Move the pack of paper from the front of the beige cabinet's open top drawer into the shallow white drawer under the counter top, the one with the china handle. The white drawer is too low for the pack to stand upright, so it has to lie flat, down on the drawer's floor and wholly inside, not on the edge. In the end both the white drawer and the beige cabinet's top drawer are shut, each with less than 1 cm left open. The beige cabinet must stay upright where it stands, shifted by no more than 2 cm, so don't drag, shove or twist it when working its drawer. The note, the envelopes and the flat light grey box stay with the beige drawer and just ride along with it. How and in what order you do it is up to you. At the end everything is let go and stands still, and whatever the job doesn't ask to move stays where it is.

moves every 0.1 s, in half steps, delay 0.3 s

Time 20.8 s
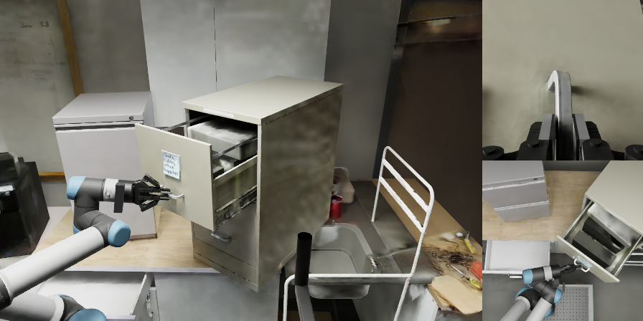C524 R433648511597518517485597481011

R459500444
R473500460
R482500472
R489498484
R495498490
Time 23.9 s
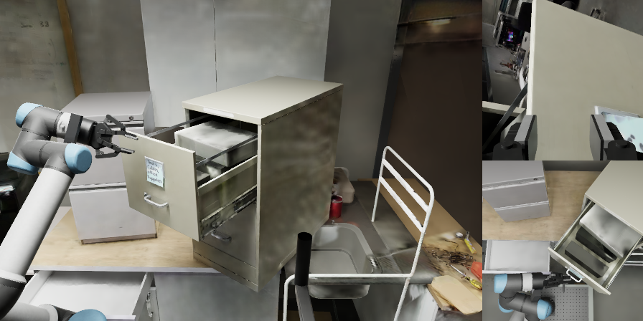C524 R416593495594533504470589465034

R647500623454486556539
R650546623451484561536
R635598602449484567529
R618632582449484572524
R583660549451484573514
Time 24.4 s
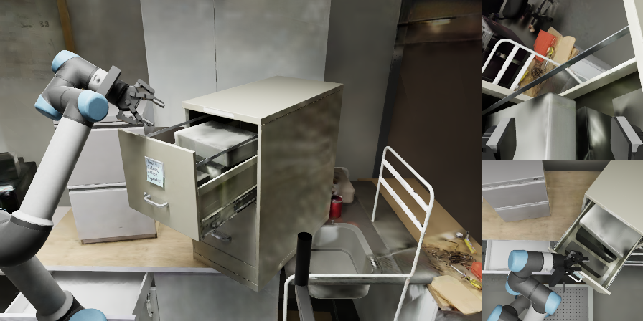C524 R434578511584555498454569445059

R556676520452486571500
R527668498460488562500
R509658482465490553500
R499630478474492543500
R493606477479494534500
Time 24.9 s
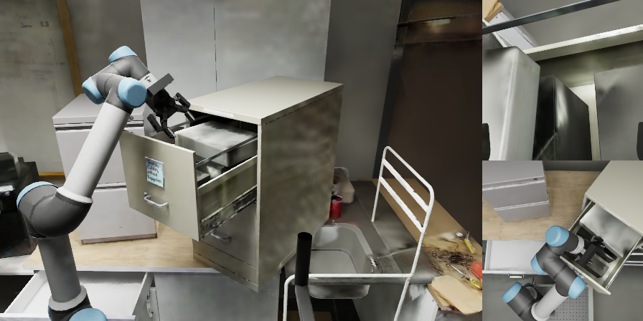C524 R450595522563577488441537428085

R492572483486496522500
R493546489492498514500
R495526492496500507500
R496512495
R498506496
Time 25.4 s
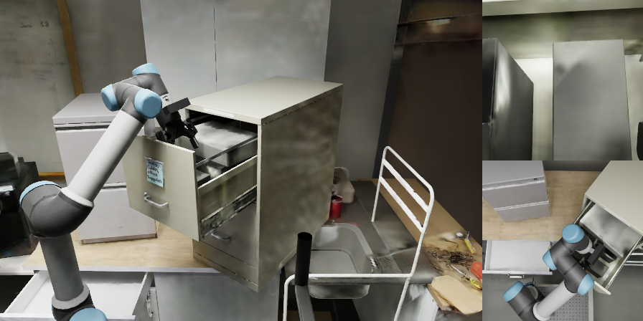C524 R451615519544587478439510421085

R497504498
R498502499
hold
hold
hold
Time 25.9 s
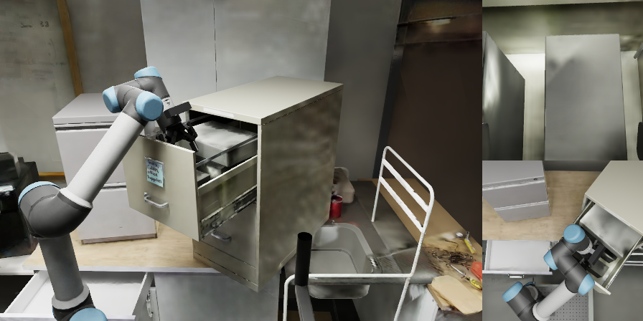C524 R450618519541588476439507421085

hold
R490512501501498506500
R479524504501498510500
R464544506501498517500
R451560507501498524500
R453568508501498524500
R457570509502498520500
R467570508502498515500
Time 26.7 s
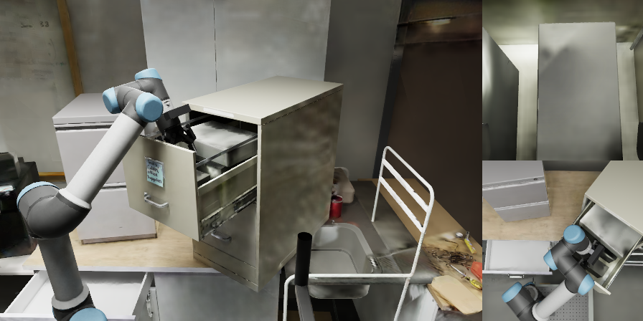C524 R448621519538590477439505421085

R476570509503500511500
R483566508505500508500
R488562509503500507500
R491544506502500504483
R495528504502500501483
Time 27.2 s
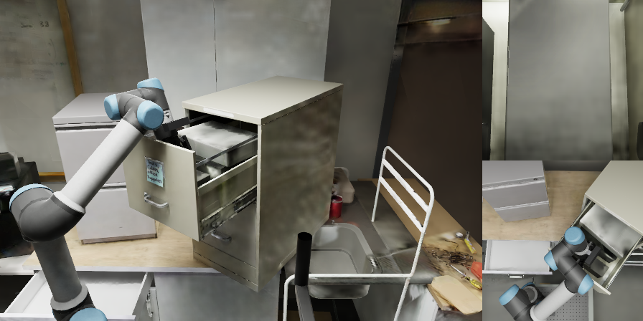C524 R442631520529593478439500421085

R498514503502500501473
R501506503502498501473
R501502503500498500468
R501500503500498500475
R500500500500500500460
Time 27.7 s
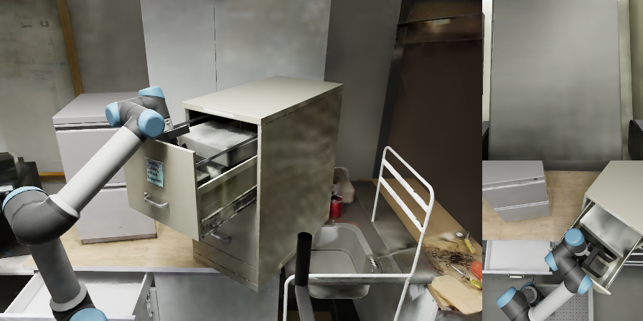C524 R441637520526594478439499421075

R500500500500500500460
R500500500500500500460
R500500500500500500460
R500500500500500500460
R500500500500500500460
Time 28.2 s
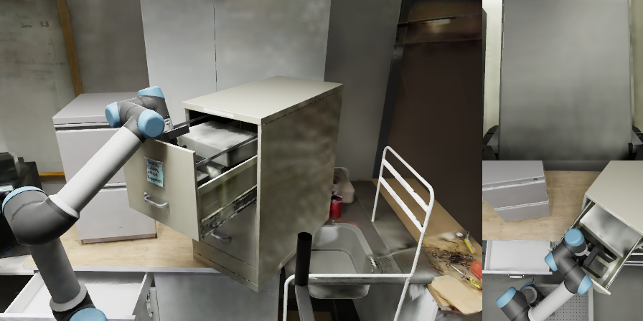C524 R441638521527594479439500421053

hold
R502482504
R505462508
R506422513
R510388518504502498490
R508352517510500492490
R506330513516500486490
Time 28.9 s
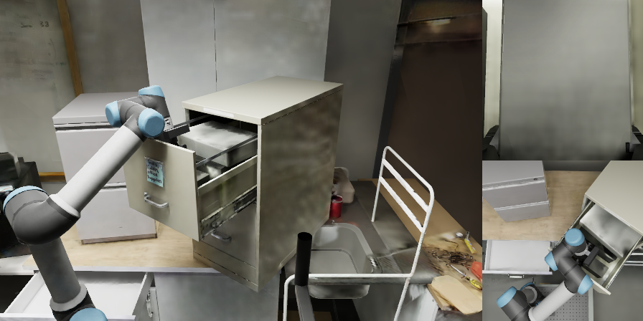C524 R441636521526594479439499421052

R497324501525500478490
R488324488534500472490
R479324473546500463490
R473324464556502455490
R468320464566506447490
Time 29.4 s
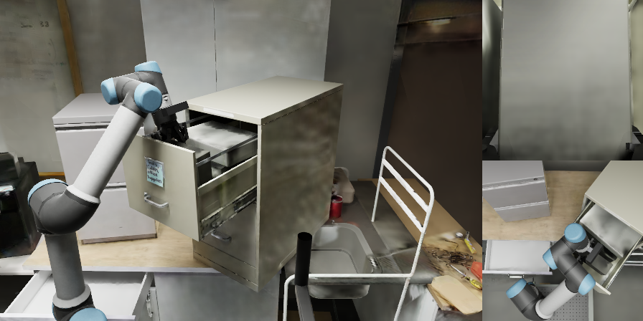C524 R442615523530594484439506421052

R464314466574510440490
R453326485574510437490
R445342501573510439490
R415376535563504447490
R390404561556498455490
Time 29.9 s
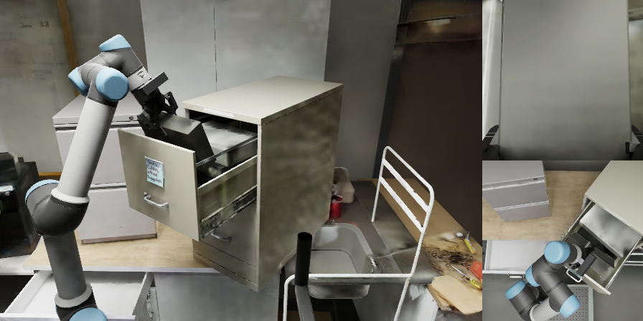C524 R439590519551586510443542429052

R361438588543490465490
R339462605534482476490
R324480615524478484490
R313490617516474489490
R308496617511474493490
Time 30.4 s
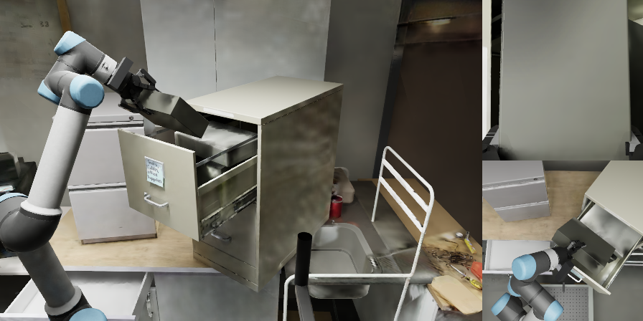C524 R426574526570564532457574447052

R304500617508472495490
R301504610507472497490
R298510603507472497490
R296522595504474498490
R296532588504474498490
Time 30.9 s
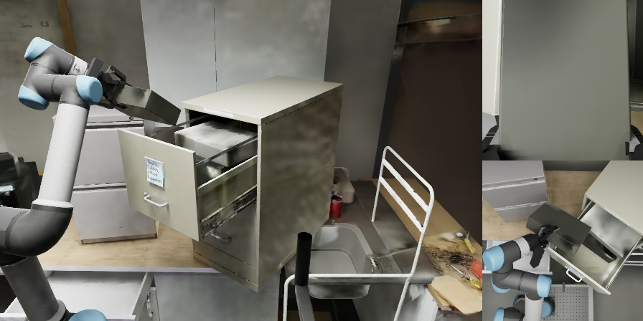C524 R402573542569558544467579448052

R295546578503474499490
R294556571503474499490
R298566561503474499490
R299574555503474499490
R317576545503476499490
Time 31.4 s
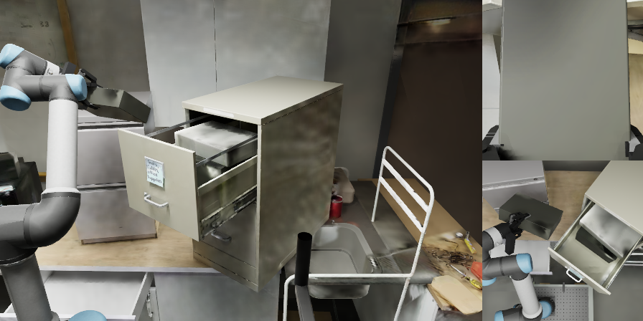C524 R369578559561557555476580445052

R336576538503478499490
R368564527503482499490
R397554519504486500490
R433534510504492500490
R461518506504496500490
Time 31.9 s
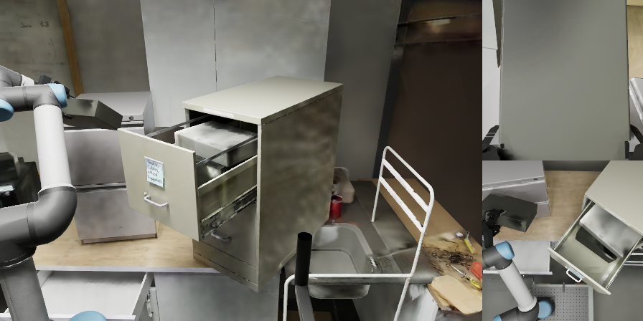C524 R342589567554557562483580442052

R480506502
R490498501
R496494500
R498492499
R500492500
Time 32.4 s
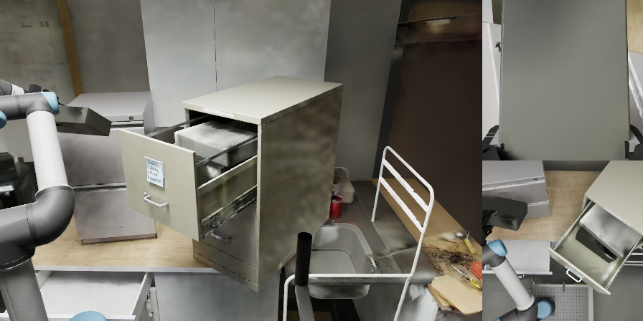C524 R330597569551557565486580441052

R500494500
R502496501
R500496500
hold
hold
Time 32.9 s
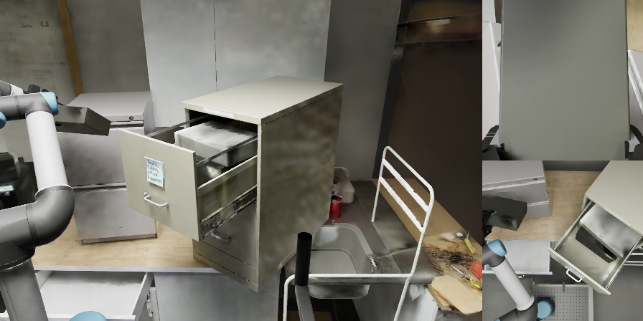C524 R330596569551556566486581442052

hold
hold
hold
hold
R495520497497498501490
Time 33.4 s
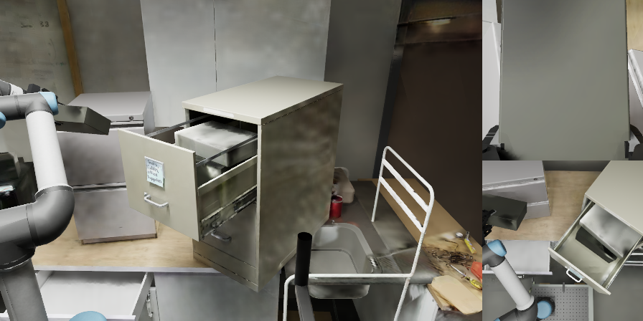C524 R330596569551555566486581443052

R487540494
R475576487497496501490
R464606482
R455642474497494501490
R446668469499492502490
R444688465500492500490
R441700462500490500490
R444708458500490500490
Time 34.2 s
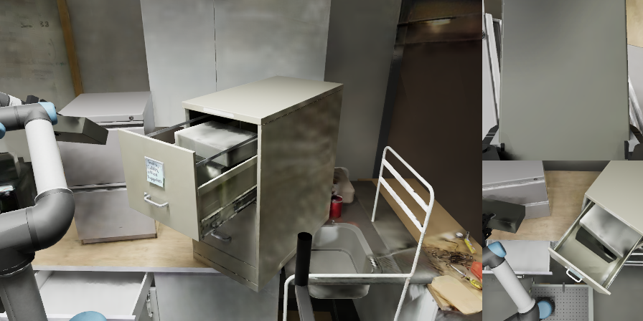C524 R326605568550557566487580441052

R447712456500490500490
R451714454502490501490
R454714453503492499490
R457714452503492499490
R459714452503492499490
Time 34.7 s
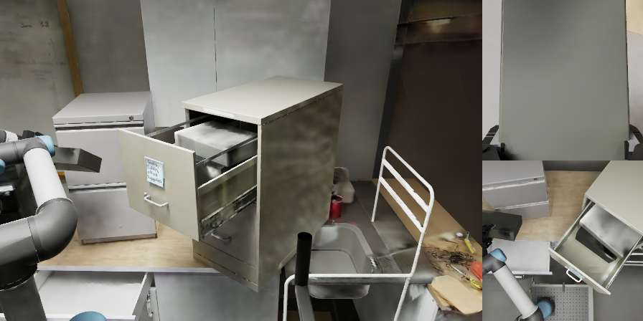C524 R316638563546557568490579440052

R462714451503492499490
R465714450504492500490
R468716450504492500490
R469718451503492499490
R472718450503492499490
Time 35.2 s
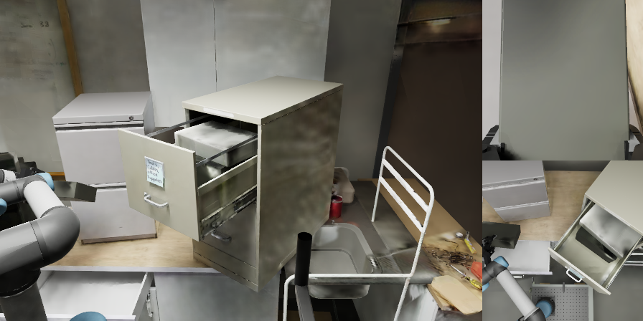C524 R309670556543557570493580440052

R473718448502492501490
R478720449500492500490
R478720449500492500490
R481720451500494500490
R483720452
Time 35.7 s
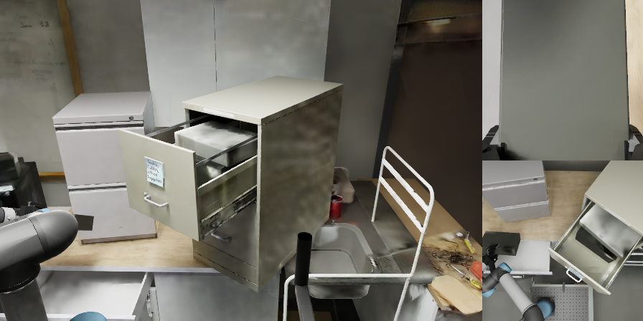C524 R304702549540556573495581441052

R485720456500494500490
R487722459
R491722469
R492722479
R496706500
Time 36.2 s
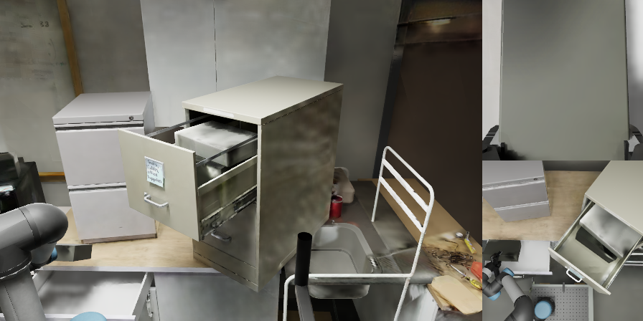C524 R300735543537556574497581441052

R498688518501498498490
R502658543
R505632564
R506604581
R507584591
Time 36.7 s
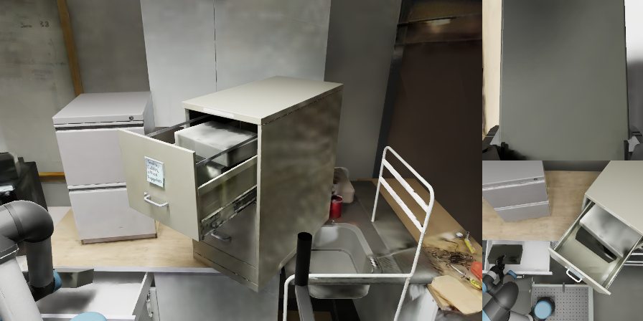C524 R298767541536556575498581441052

R507566589
R506552581
R506546574
R508542568
R507540561
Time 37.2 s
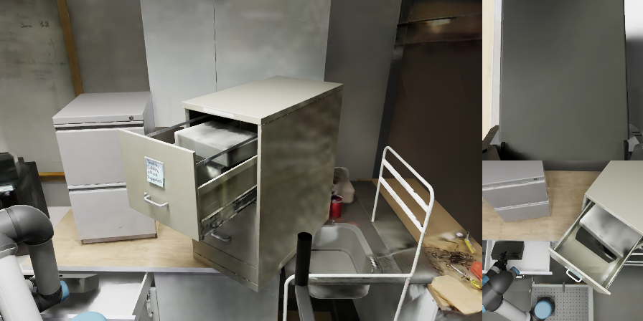C524 R298782553536555575499581441052

R506538555
R506528539
R505520526
R505512515
R505506508
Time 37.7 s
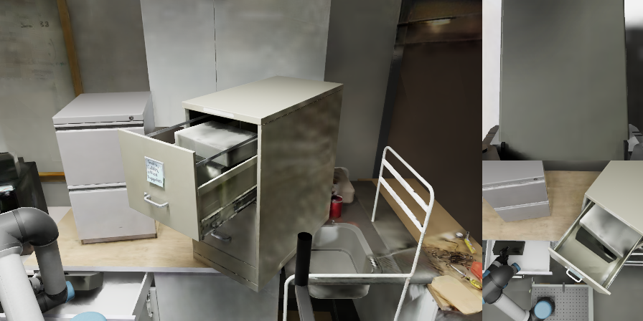C524 R298788562536555575499581441052

R505502503
R503502502
R504500500
hold
hold
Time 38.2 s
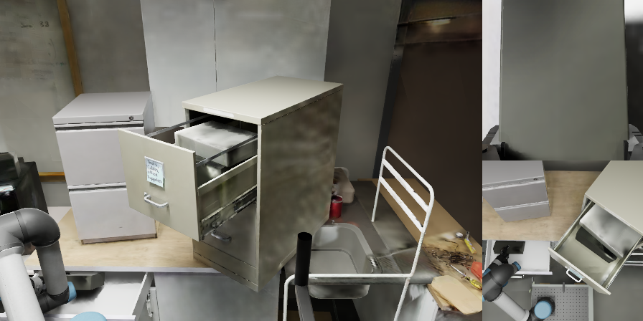C524 R298791565536555575499581441052

hold
hold
hold
R500500500498500499515
R500500500500500500515
R500502500500500500532
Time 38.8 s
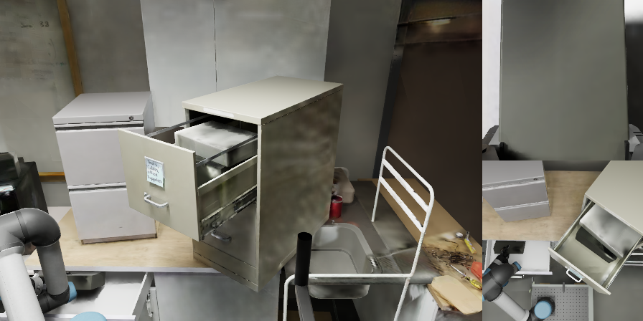C524 R299791565536555575498581441053

R500500500500500500532
R498512492493500500532
R499524483486500501518
R498538473481500500507
R499546467477500500500
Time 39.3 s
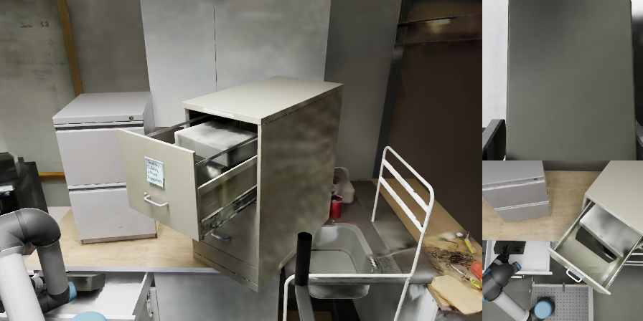C524 R299791565536555575499581441072

R499550467476500501500
R499552467476500501500
R498552468476500501500
R499552471477500500500
R498544468478500501500
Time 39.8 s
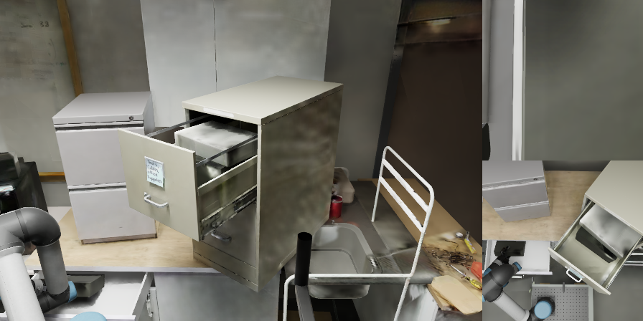C524 R299796562536562570498575434085

R499538467478500501500
R499518467481500500500
R500504465484500499500
R500472474488500500500
R500446481493500500500
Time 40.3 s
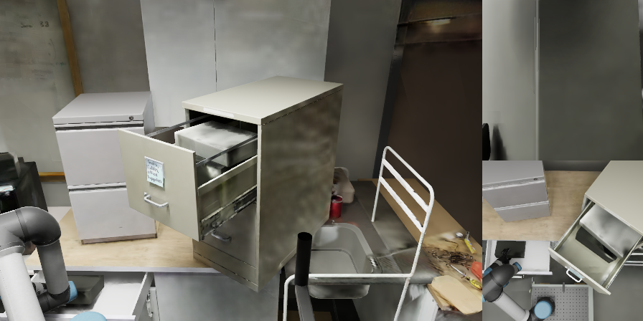C524 R298802558536570562498567426085

R498408487496500500495
R498380492497498501495
R498366492497498501493
R500360493
R500380493498498499495
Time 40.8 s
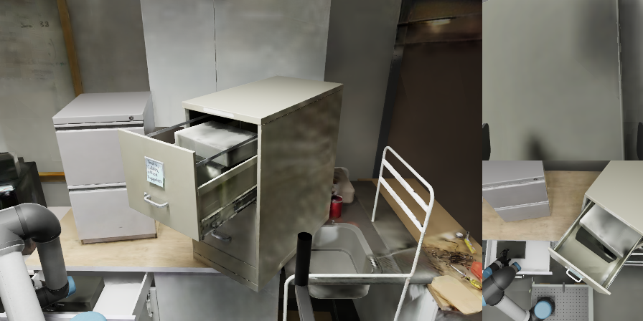C524 R299797555536573559498563423085

R500400493
R500434493
R500460493
R499482494
R499494494
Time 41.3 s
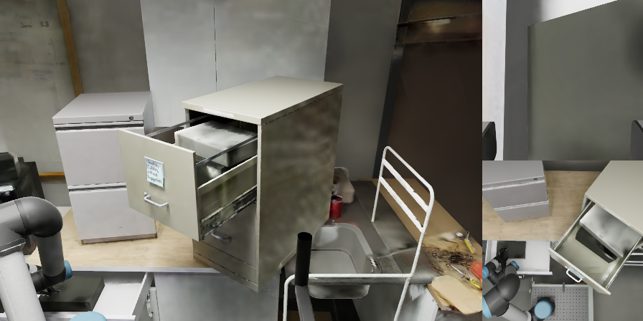C524 R298777555535573559498563423077

R499500494
R499502494
R498504496
R499504497
R499504497
